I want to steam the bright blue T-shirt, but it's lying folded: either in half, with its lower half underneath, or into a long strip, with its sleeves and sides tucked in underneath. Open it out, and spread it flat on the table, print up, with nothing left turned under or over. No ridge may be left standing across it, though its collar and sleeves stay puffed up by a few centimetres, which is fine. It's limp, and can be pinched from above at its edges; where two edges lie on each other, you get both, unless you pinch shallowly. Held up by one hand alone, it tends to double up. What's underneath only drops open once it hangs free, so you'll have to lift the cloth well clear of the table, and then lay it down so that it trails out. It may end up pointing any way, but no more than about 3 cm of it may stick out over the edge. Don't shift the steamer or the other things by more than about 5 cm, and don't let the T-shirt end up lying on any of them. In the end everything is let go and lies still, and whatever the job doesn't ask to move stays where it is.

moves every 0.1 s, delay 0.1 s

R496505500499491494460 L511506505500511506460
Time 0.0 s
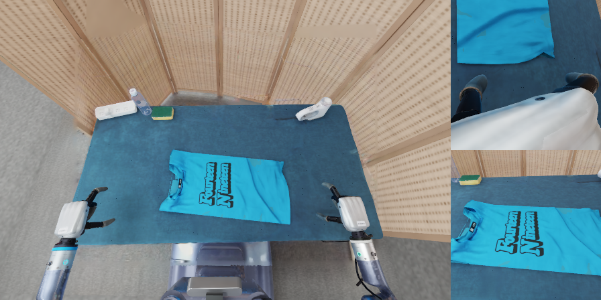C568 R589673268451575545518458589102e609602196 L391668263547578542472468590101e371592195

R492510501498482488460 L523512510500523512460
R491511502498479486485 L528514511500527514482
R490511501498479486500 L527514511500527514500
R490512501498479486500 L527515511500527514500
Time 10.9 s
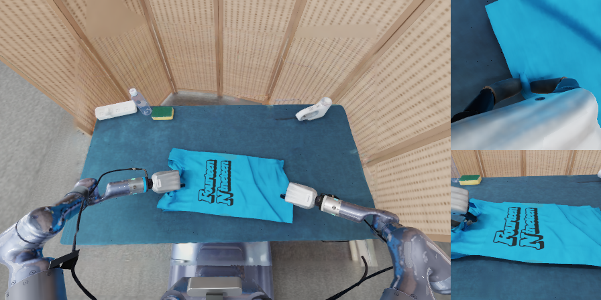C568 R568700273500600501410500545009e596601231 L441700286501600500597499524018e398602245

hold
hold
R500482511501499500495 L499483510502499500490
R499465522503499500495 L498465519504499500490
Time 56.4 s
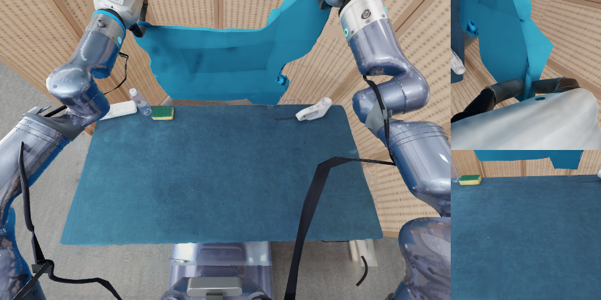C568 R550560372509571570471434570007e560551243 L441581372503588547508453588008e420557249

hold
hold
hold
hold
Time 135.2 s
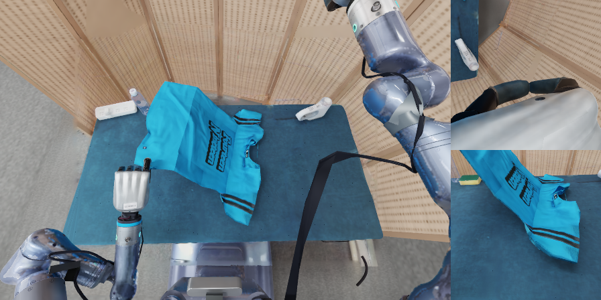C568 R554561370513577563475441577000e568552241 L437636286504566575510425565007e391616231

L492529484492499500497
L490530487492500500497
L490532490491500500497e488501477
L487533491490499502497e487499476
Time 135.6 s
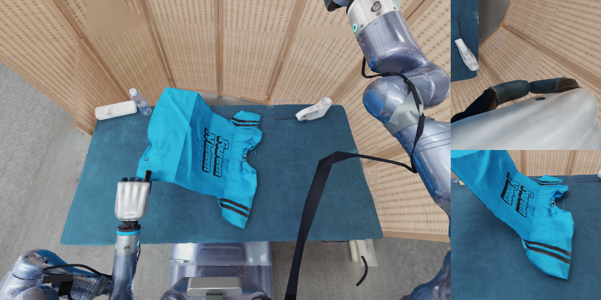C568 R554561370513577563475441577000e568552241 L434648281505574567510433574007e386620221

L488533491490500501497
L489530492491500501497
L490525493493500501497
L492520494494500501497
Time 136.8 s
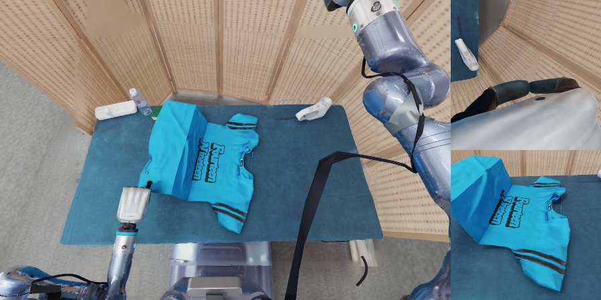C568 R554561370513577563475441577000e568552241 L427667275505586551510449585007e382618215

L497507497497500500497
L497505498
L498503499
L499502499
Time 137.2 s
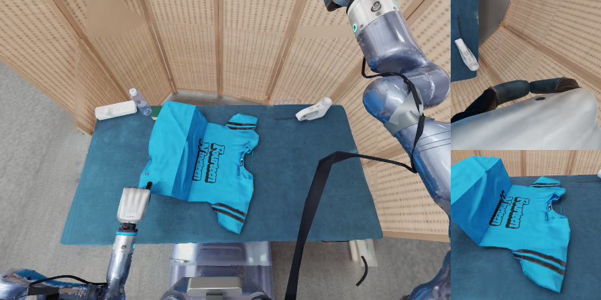C568 R554561370513577563475441577000e568552241 L426669275505587549510451586007e381617214

hold
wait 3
L495512495496500501497
L491523491493500501497
L488527489492501501497
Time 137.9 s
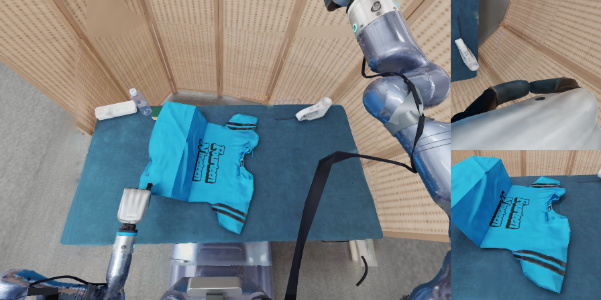C568 R554561370513577563475441577000e568552241 L425674273505590544510455589007e381617213

L488526489492502501497
L488527489492501502497
L488527489492501502497
L489528490492501501497
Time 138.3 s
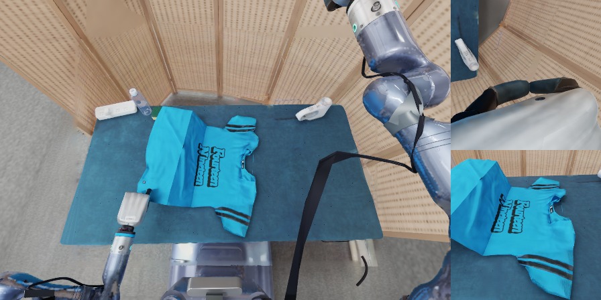C568 R554561370513577563475441577000e568552241 L420685269505594534512466593007e380616213

L489527491492501501497
L489526492492501501497
L490526493492501501497
L490525494493500501497
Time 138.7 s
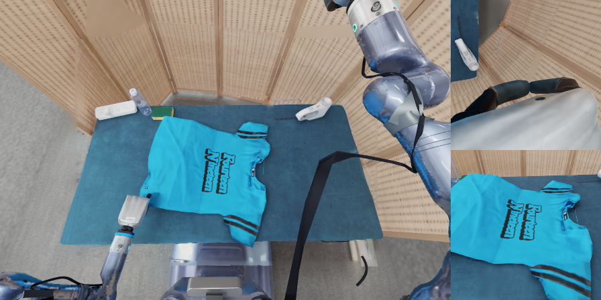C568 R554561370513577563475441577000e568552241 L416696265505597523513477596007e380615213

L491523495493500501497
L495515497495500501497
L497512499497501501497
L497514499497500500497
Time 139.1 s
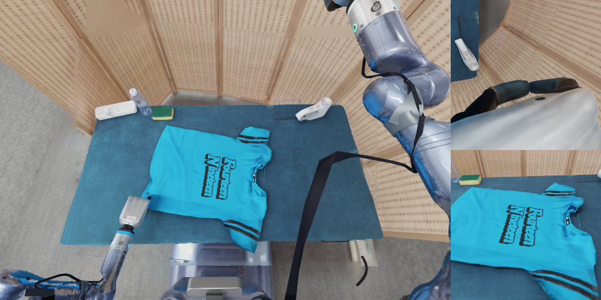C568 R554561370513577563475441577000e568552241 L414703263504599516513484598007e380615214

L496514498496500500497
L498508500
L498505501499500501497
L498506500498500500497
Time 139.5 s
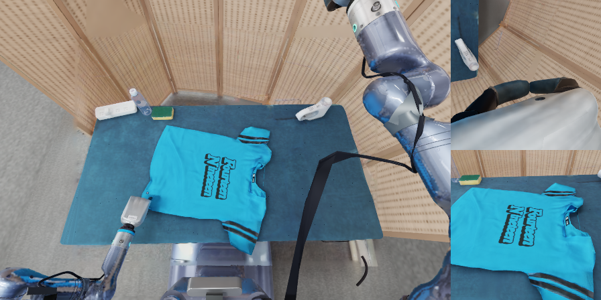C568 R554561370513577563475441577000e568552241 L412707263503599512513488598007e381616215

L499507500
L498506501498500500497
L498506500
L498506500499500501497
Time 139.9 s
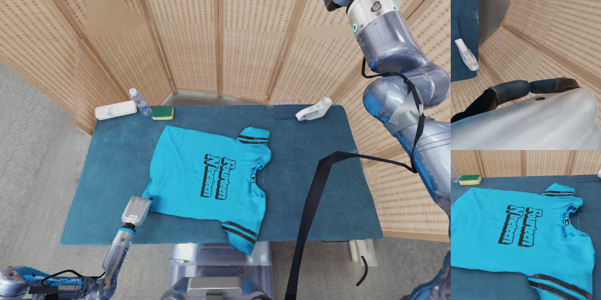C568 R554561370513577563475441577000e568552241 L412710263504600509513490599007e381616215

L499505500
L500503500
hold
hold
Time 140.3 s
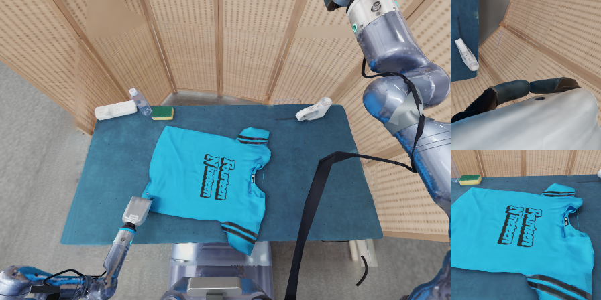C568 R554561370513577563475441577000e568552241 L412711262503600509513491599007e382617215

hold
L513500502499499500497
L526500503499497500497
L535499504500496498497
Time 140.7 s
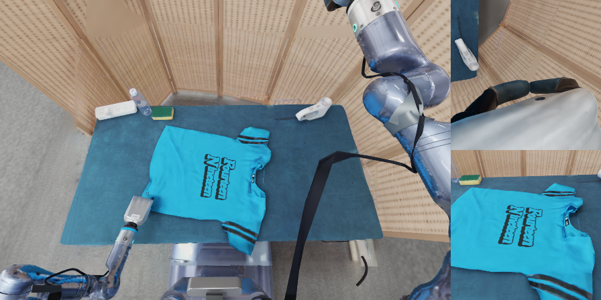C568 R554561370513577563475441577000e568552241 L416711263501600508512492599007e383619216

L534499504500496498497
L521499502500498498497
L519499503501498498497
L518499505501497500497
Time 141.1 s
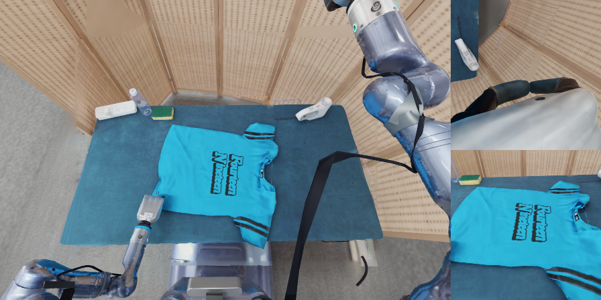C568 R554561370513577563475441577000e568552241 L425711264502600508507492599007e388625217

L522499505
L513499503
L510499502500499499497
L510499503
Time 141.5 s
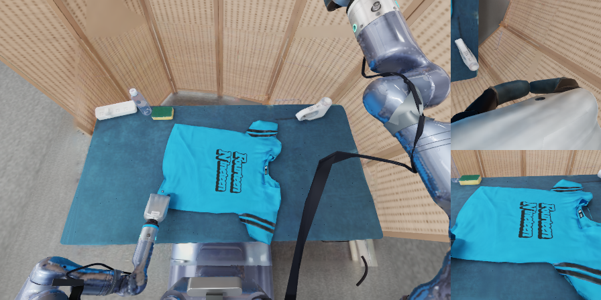C568 R554561370513577563475441577000e568552241 L431711266502600508505492600007e391629218

L511499503500498499497
L509499502
L508499502
L507499503
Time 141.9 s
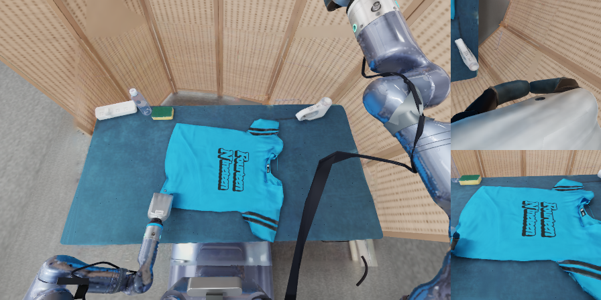C568 R554561370513577563475441577000e568552241 L434711266502600508504492600007e394631218

L507499502
L507500502500499500497
L505500502
L502499501
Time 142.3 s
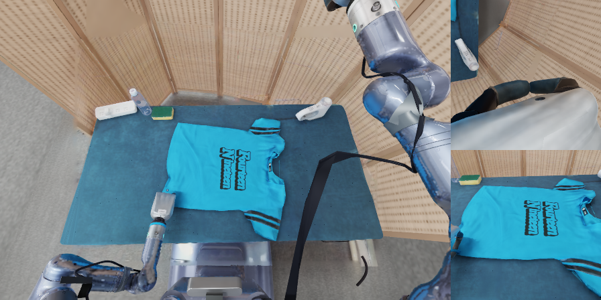C568 R554561370513577563475441577000e568552241 L437711267502600508503492600007e395632219

hold
hold
R503502496500500500540 L497492500500500500540
R506503493500500500540 L495485500500500500540
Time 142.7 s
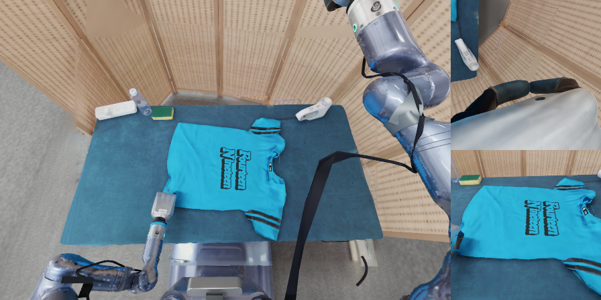C568 R554562369512577563475441577014e569552240 L437710267503600508503492600017e394631219

R514505487500500500540 L488476500501500500540
R520507482500500501526 L484470499501500500523
R517505487500500501514 L487478499501500500511
R517505485500500502506 L484480500501502500500
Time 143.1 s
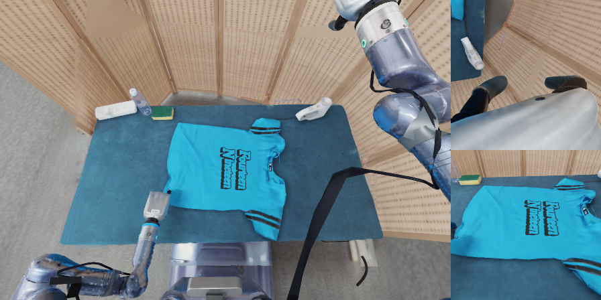C568 R560565364511578562475442577053e574549235 L432701267503600509503491600053e388623219

R520510479499499502500 L479476499500504501500
R523511480498500502500 L477476501501504501500
R522510480498499503500 L476480501501506501500
R522514478497498504500 L472482500501507501500
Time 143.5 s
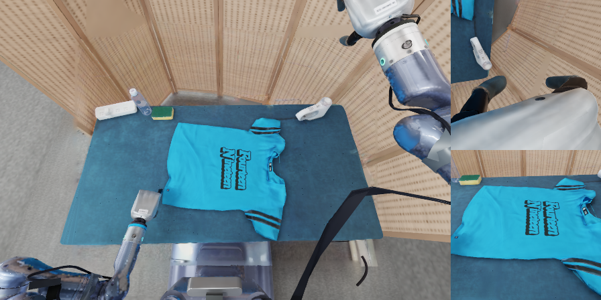C568 R567570355505580560477443579053e581548228 L425692267504599509509490599053e381611219

R526515478497499503500 L470482501502508502500
R525515479497499503500 L469484501502509503500
R524515479496498504500 L468485502502509503500
R523515480496498503500 L469487502502508503500
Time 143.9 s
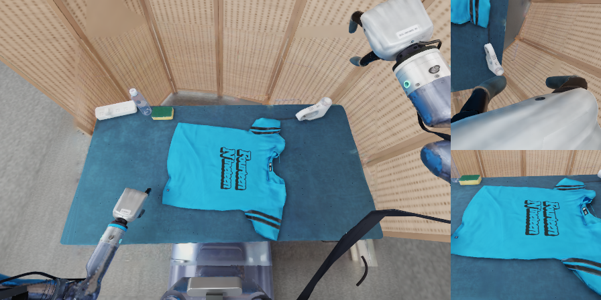C568 R577577346496584555480446582053e588549221 L414685267506599511521488597053e376596218

R516509487498499500500 L479491501501506502500
R512508489498499501500 L483493500501505502500
R511508489498498502500 L485493500501505501500
R513509490498499501500 L484493501501504502500
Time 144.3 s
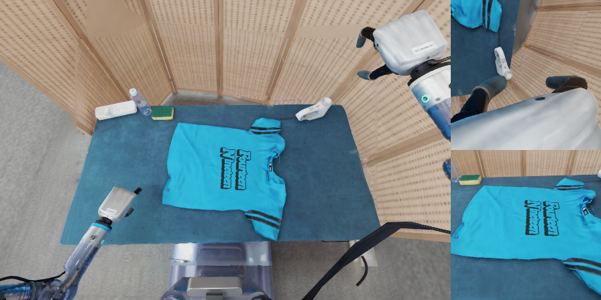C568 R582582341492585551480448583053e590548218 L406682268506599513528486595053e375587217

R511506492 L487495500501504502500
R509504493499500501500 L490496500501503501500
R506504494 L492497500500502501500
R506503495499499500500 L493497500500502501500
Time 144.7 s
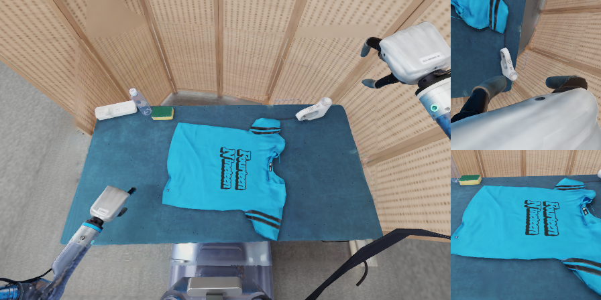C568 R585584338490586550481449584053e591548216 L402680268505599513532486594053e375584216

R505503495 L494497500
R506503496500500500500 L494497500500502501500
R505502496 L495497500501503500500
R504502497499500501500 L495498500
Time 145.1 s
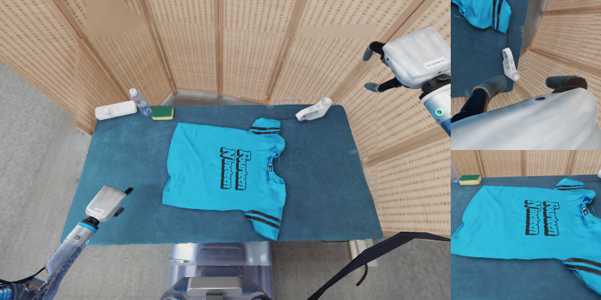C568 R587585337489586549480450584053e591548216 L400679268506599513534485593053e375582216

R502501498 L497499500
hold
hold
hold
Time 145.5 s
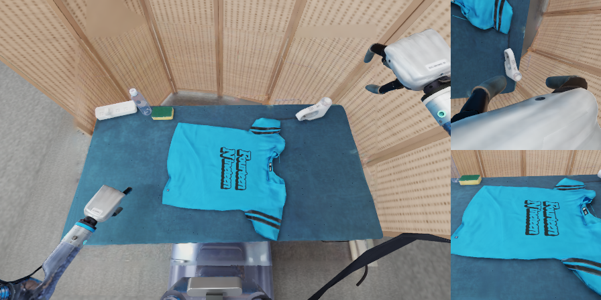C568 R588585336488587548481450585053e591548216 L399679268505599514535485593053e375582216

hold
hold
hold
hold
